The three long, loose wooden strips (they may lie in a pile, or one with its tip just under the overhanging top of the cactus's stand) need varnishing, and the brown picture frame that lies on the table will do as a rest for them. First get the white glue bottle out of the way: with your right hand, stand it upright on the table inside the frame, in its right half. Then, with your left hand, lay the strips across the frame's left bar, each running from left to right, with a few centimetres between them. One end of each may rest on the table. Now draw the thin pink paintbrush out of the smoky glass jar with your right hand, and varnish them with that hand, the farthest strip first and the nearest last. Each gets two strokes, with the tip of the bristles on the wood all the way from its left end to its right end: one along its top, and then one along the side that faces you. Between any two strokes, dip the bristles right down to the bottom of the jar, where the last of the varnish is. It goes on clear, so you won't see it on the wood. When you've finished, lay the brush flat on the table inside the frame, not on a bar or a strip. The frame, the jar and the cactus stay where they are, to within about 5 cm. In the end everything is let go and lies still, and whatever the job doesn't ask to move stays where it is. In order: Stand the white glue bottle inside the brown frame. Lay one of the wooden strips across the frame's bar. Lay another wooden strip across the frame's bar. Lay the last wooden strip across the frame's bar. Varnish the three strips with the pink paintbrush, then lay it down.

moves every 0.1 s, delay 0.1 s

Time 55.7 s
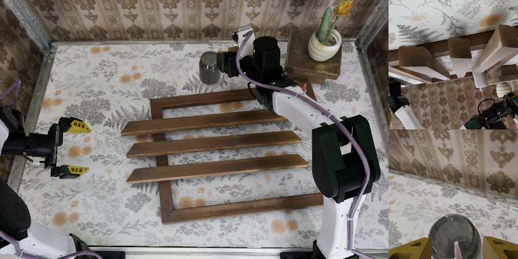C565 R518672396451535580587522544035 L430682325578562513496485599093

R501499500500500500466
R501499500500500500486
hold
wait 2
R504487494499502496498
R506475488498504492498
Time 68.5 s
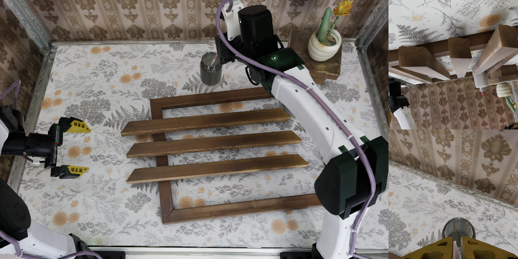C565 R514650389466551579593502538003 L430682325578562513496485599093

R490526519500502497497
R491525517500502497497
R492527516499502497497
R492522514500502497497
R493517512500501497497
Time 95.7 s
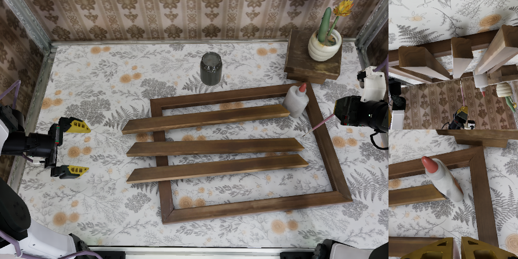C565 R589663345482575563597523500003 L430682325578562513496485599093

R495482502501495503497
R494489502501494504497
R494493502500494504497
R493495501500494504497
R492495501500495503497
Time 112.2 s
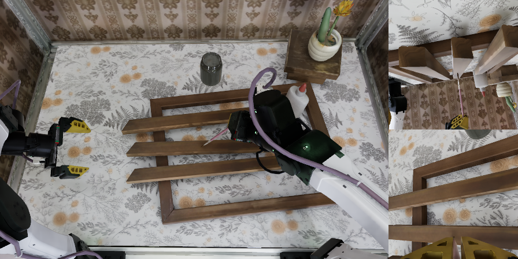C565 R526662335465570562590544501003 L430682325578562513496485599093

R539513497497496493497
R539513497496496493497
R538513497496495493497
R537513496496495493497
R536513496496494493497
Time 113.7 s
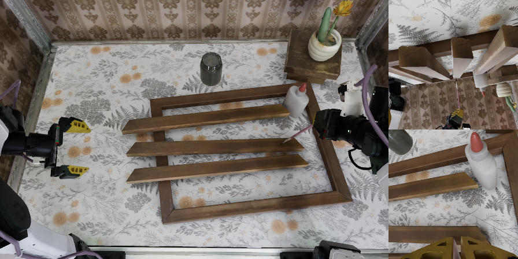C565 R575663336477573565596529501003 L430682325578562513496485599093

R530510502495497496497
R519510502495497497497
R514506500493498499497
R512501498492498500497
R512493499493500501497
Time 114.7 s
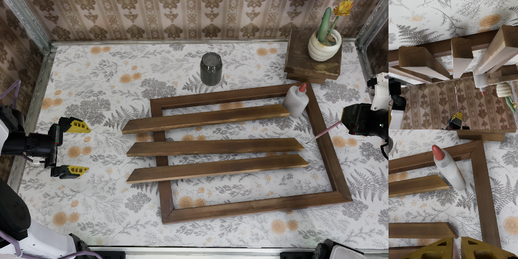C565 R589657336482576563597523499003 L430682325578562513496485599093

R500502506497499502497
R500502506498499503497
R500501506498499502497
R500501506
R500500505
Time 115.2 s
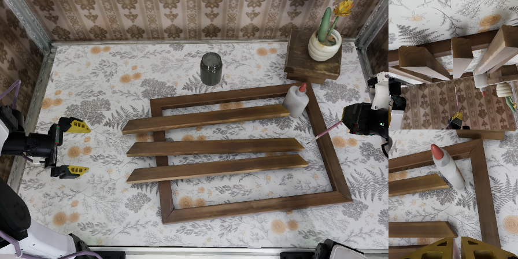C565 R589658336482577562597524499003 L430682325578562513496485599093

R499500503
R498499501
hold
hold
hold
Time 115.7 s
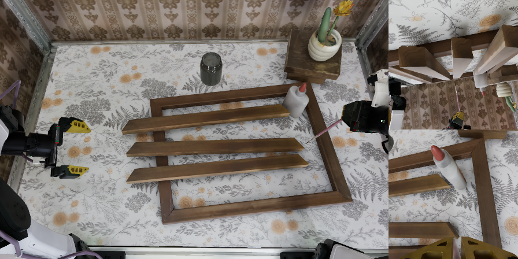C565 R589658337481577561597525500003 L430682325578562513496485599093

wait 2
R478487521506500498497
R455474542511500497497
R439466555516498495497
R440463559519499495497
R447466557519501495497
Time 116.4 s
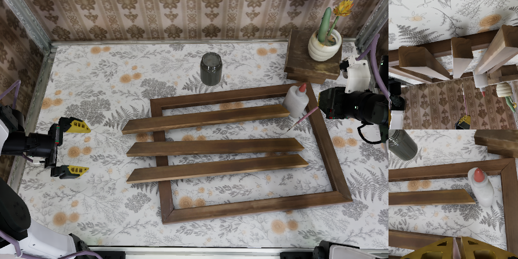C565 R569651348475572565597522513003 L430682325578562513496485599093

R447467557520501495497
R445468556521500495497
R444469555522500496497
R444469555522499496497
R443469554522499496497
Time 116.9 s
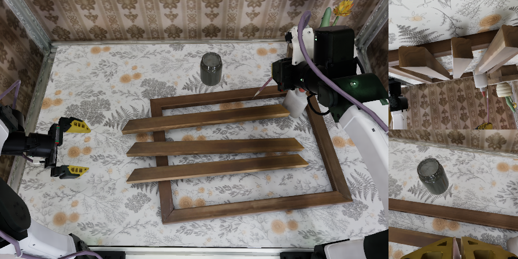C565 R545645364471563572595514527003 L430682325578562513496485599093

R444469552521499497497
R444470549521498497497
R452480545517499497497
R459489541514499497497
R472505535509501497497
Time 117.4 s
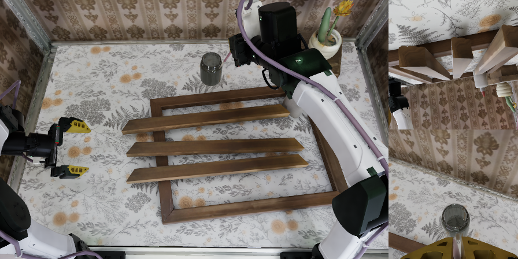C565 R521640380466552578593505537003 L430682325578562513496485599093

R481517530506502497497
R488525525503503497497
R490527523501503497497
R490527522501503497497
R490529521500503497497
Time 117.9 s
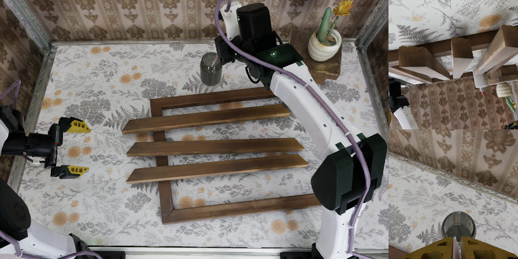C565 R514652389467556576592502539003 L430682325578562513496485599093

R491529520500503497497
R491527519500503497497
R492522516500503497497
R493517514501502497497
R494511510502502498497
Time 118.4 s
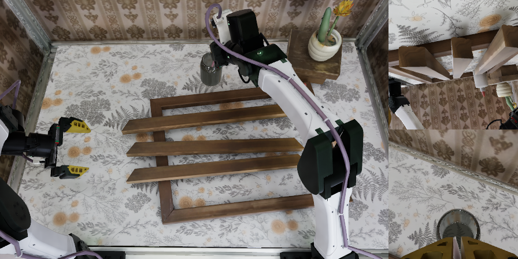C565 R512665395469561573592502538003 L430682325578562513496485599093

R495509508502502498497
R496506506502502498497
R496504506502503498497
R496503505502502498497
R497503504502502498497
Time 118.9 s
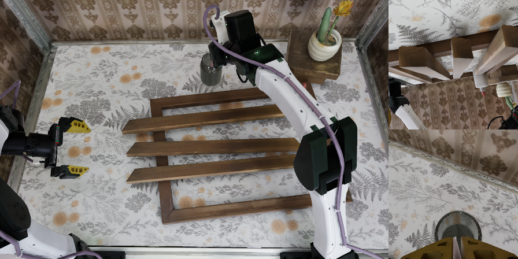C565 R511666396469562572592502538003 L430682325578562513496485599093

R497504504502503498497
R497505503502502498497
R498504503502502498497
R499502503
R501500504
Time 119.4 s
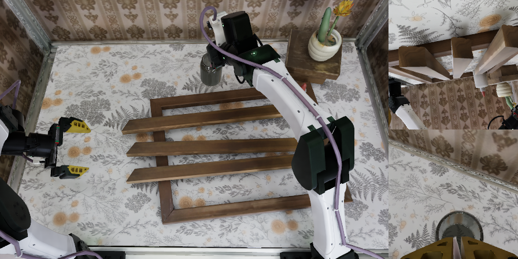C565 R510668396471562573593500537003 L430682325578562513496485599093

R501499504
R500499503
R499499502
hold
hold
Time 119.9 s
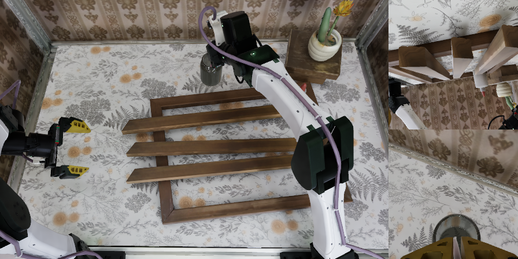C565 R510667397472561574593499536003 L430682325578562513496485599093

hold
R500502499
R500502499
R500502499
R500502499
R500502499
R504478491503500502497
R508453483508500504497
R511433475511500505497
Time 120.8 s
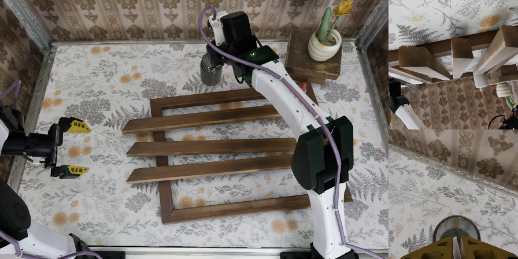C565 R510667397472560574593499536003 L430682325578562513496485599093

R514413470513500507497
R508402468516499508497
R503406464516498508497
R486429455514495506497
R472450447511492504497
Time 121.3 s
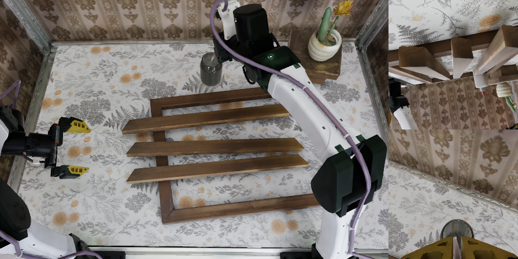C565 R513646387468550581593500537003 L430682325578562513496485599093

R459472440508490502497
R454482437507489501497
R454484436507489501497
R456481437507489502497
R457477439508490503497
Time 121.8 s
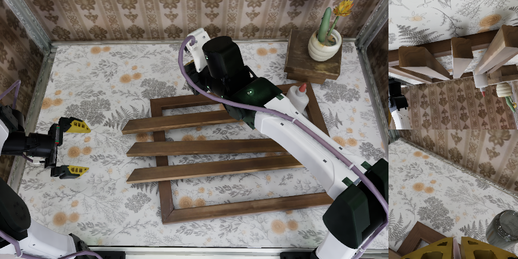C565 R492647363455549574584497553003 L430682325578562513496485599093

R458476440508490504497
R457477441507490504497
R457480441506490504497
R458481442506491504497
R457484442505491504497
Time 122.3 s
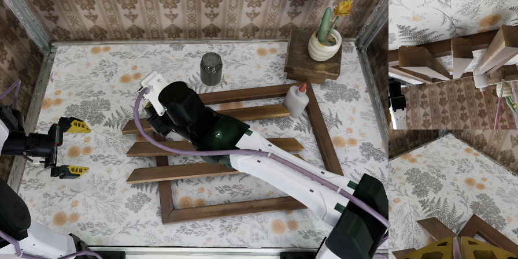C565 R469649337441547566572493569003 L430682325578562513496485599093

R458488446504491503497
R459493450503491502497
R462496459502493501497
R463494464502494502497
R476491476501497502497
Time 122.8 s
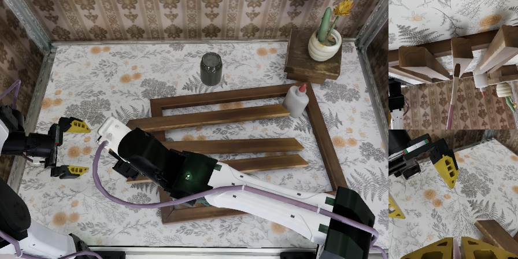C565 R450652313431547555558490581003 L430682325578562513496485599093

R487492486500499501497
R502495501499502500497
R511500511499505498497
R516504513498505496497
R519509512498505495497
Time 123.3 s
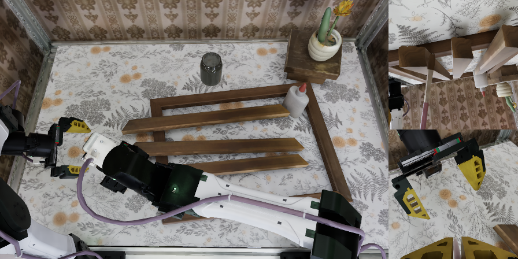C565 R445653308430548553555489583003 L430682325578562513496485599093

R520511513497505494497
R520512511497505494497
R518508508498504496497
R516506507498504496497
R515503506498504497497
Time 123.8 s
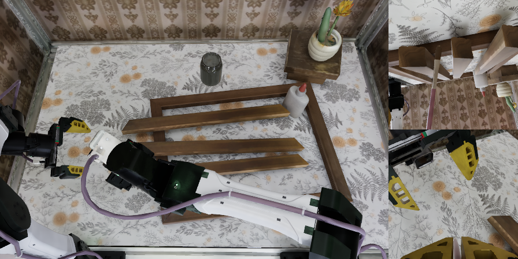C565 R448659310433552553556487582003 L430682325578562513496485599093

R513496507499504499497
R512496507499504499497
R512496506499504499497
R512496506499504499497
R512496506499503499497
R511495505499503499497
R509494502
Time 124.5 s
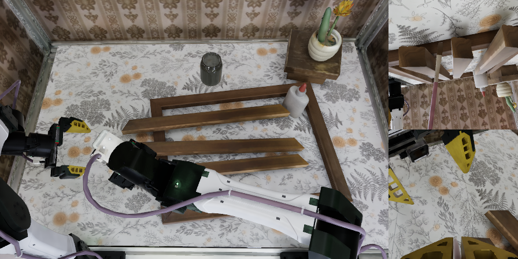C565 R449659311435553554557487581003 L430682325578562513496485599093

R506492500
R503490498
R502490499
R500494499
hold
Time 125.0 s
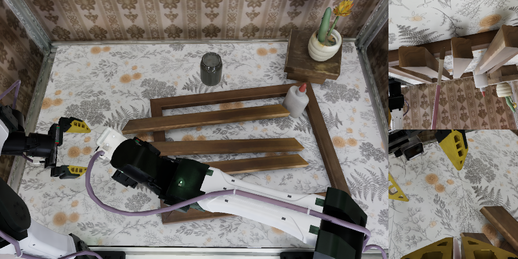C565 R451657312436553555559487580003 L430682325578562513496485599093

hold
R499502500
R499502500
hold
R499502500
R499502500
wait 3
R502502505500501500497
R506503510500502500497
R511503512500503499497
R515501513500503500497
R520497509500503500497
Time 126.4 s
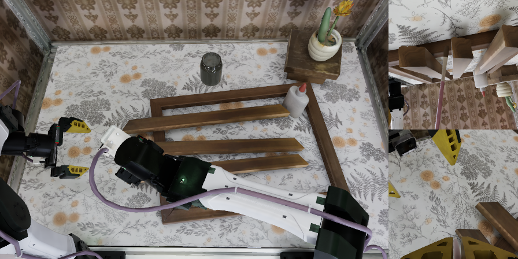C565 R454660314439555556560487579003 L430682325578562513496485599093

R524492506500503501497
R529488504501503502497
R534487504501503502497
R539491505501504501497
R539492505501504501497
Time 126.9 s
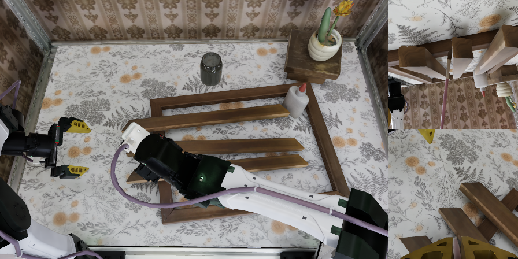C565 R467662316443558559564486575003 L430682325578562513496485599093

R540494505501505501497
R541495505501505501497
R542495505501505501497
R542496505501505501497
R542496504501506501497
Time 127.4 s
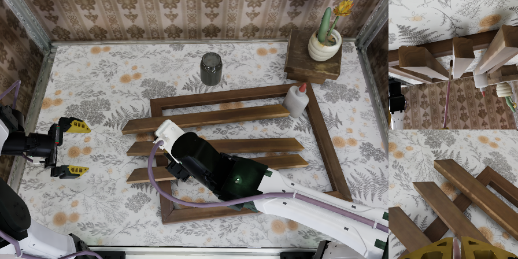C565 R483662317448559562569486571003 L430682325578562513496485599093

R542497504501506501497
R543499503502506501497
R544500503502507501497
R529499503501505501497
R528498503502505501497
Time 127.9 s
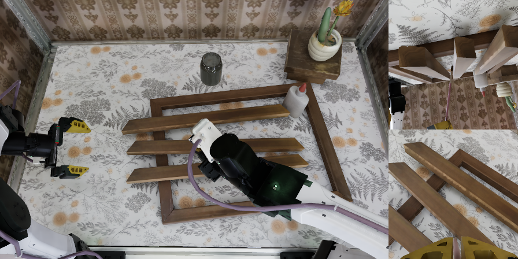C565 R501663318454558567576487563003 L430682325578562513496485599093

R532500503502506501497
R528501503502505500497
R530497504502506501497
R532498504503507501497
R528500504502506500497
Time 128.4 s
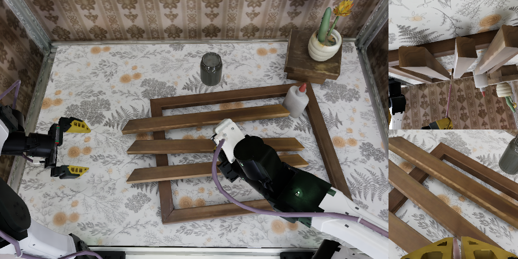C565 R513663319458556571581488557003 L430682325578562513496485599093

R531500503503507501497
R534500504503507501497
R543503505503510501497
R544500505504511501497
R541500505504511501497
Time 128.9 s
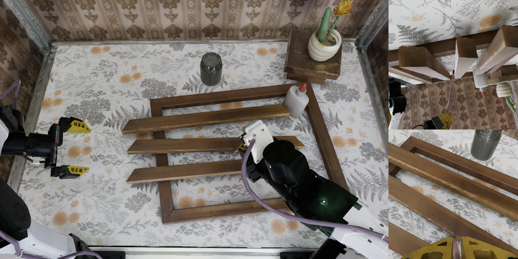C565 R529665320467554578588489546003 L430682325578562513496485599093

R541502505503511500497
R541503506503512499497
R541503506503512499497
R540503507502513498497
R539503509501513498497
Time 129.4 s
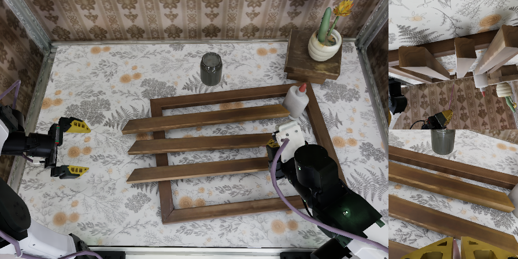C565 R548666322483550585596491525003 L430682325578562513496485599093

R537502511499513497497
R536502512498513497497
R532501513498512497497
R530502514497511496497
R526499514496510496497
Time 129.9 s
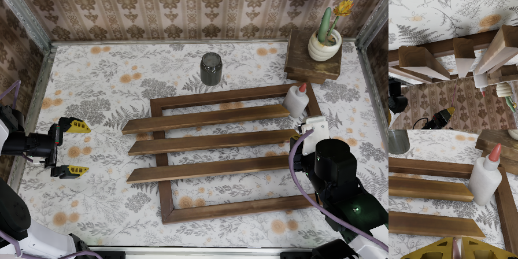C565 R562667325499551586599490507003 L430682325578562513496485599093

R523495513496509496497
R517485508496506497497
R513478502496504497497
R509473498498502497497
R506473496498501498497
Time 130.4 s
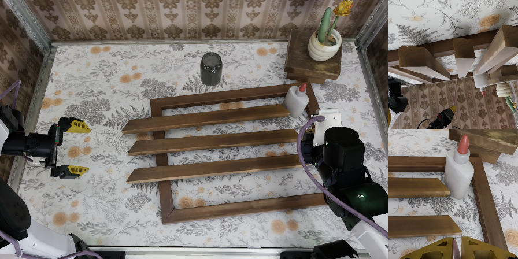C565 R570666328510556583599488497003 L430682325578562513496485599093

R505477498499500498497
R504477500501500498497
R502483501
R500487501
R500488501
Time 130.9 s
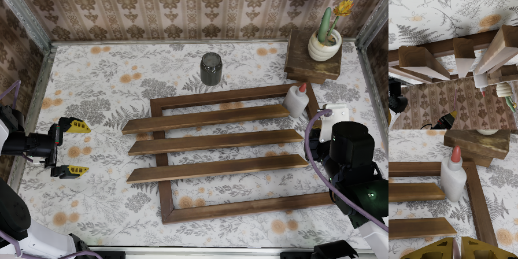C565 R571661327511556582599488495003 L430682325578562513496485599093

R500488501
R500487502
R500487502
R500489502
R501494501
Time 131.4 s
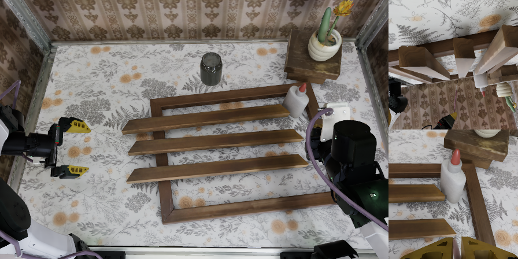C565 R571658328511555583599487496003 L430682325578562513496485599093

hold
hold
hold
hold
hold
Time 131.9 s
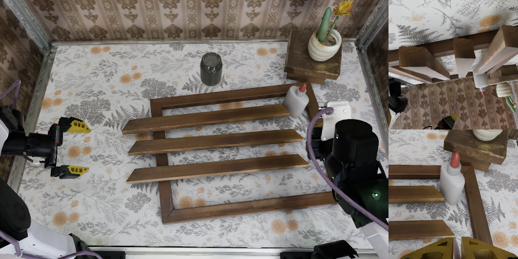C565 R571658328511555583599486496003 L430682325578562513496485599093

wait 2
R479488521502498502497
R458475541504495504497
R443467554505492505497
R440471557505491507497
R443473553505491508497
R443467551508490509497
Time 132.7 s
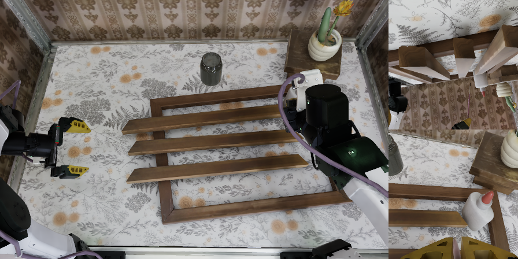C565 R556651344503556583599486506003 L430682325578562513496485599093

R439469552508487510497
R437476551507485510497
R436480551505483510497
R435482550505482510497
R437483548505482509497
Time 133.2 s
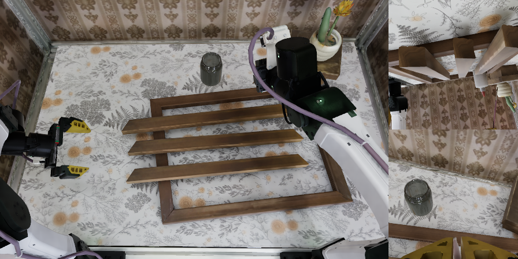C565 R537641366488551585598493517003 L430682325578562513496485599093

R438486545504482507497
R445496541503484506497
R452506536501487504497
R462525526498490502497
R469535521496493500497
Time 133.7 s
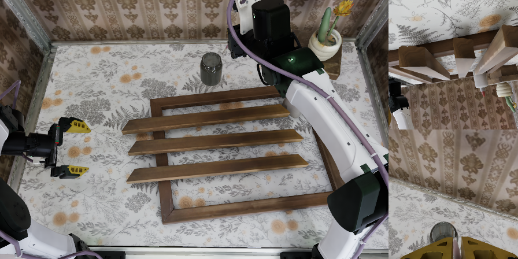C565 R520637386473545585595499531003 L430682325578562513496485599093

R474543515494494499497
R475544514493495499497
R477544513493495499497
R477544513493495498497
R478545510492495498497
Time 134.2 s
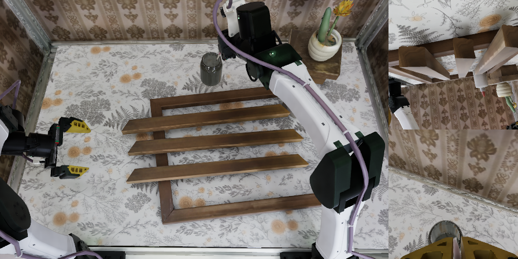C565 R517652393474553581595498532003 L430682325578562513496485599093

R479545509492495498497
R480541505493495498497
R481536503493495499497
R482529501494495500497
R483523500496495500497
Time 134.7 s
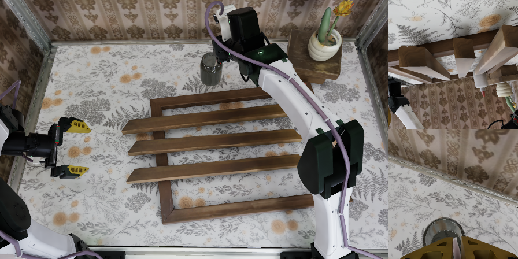C565 R515662397475558578595498532003 L430682325578562513496485599093

R484520498496496500497
R485519497496496500497
R485518497497496500497
R485518496496496500497
R485519496496496500497
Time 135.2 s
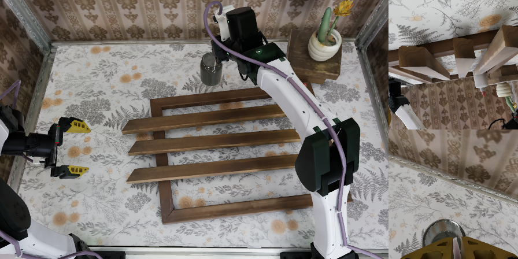C565 R514663398475558577595498533003 L430682325578562513496485599093

R485518496496496500497
R487517496497496500497
R492511497498497501497
R497504498
hold
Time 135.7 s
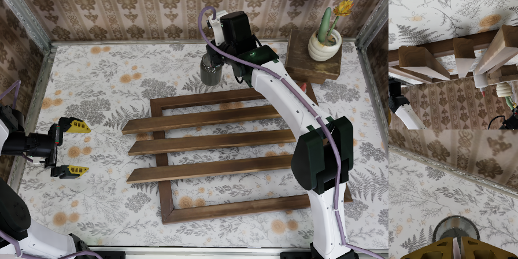C565 R510667397472560575593499536003 L430682325578562513496485599093

R502502500
R502502500
R502501500
R502499501
R502499501
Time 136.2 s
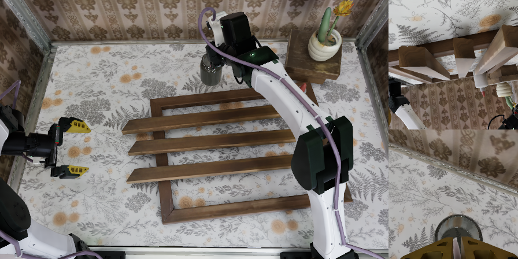C565 R510668397471561574593499537003 L430682325578562513496485599093

R502499500
R502498499
R502499499
R501499499
R504475491504500501497
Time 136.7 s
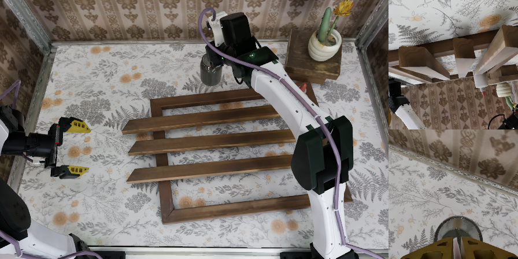C565 R510668397471560575593499537003 L430682325578562513496485599093

R508450483508500503497
R512433476510500505497
R513416475514501506497
R509411473514501508497
R506418470512502509497
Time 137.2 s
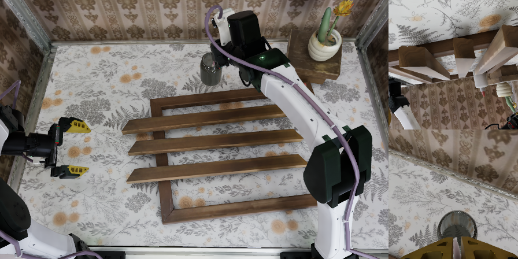C565 R513655390470555578593500537003 L430682325578562513496485599093

R497440464505504512497
R486460457499505515497
R474480450494504516497
R470490447491505516497
R471494446490506517497
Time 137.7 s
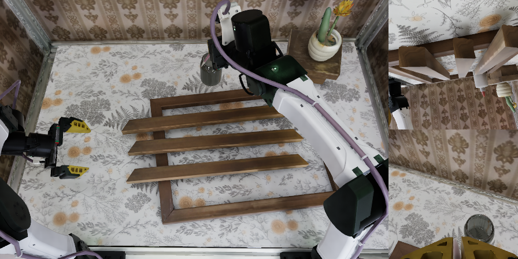C565 R508640375463549579592511537003 L430682325578562513496485599093

R473492447490507517497
R474491447491508518497
R474490448491508518497
R474491449491509518497
R473490451492509519497
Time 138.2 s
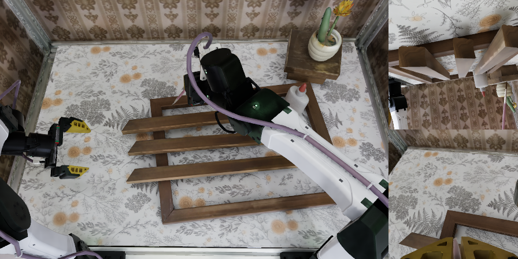C565 R492646350455556570589533531003 L430682325578562513496485599093

R472491452492509520497
R471491452492509521497
R471490455493509521497
R471489457493509521497
R474488461494508519497
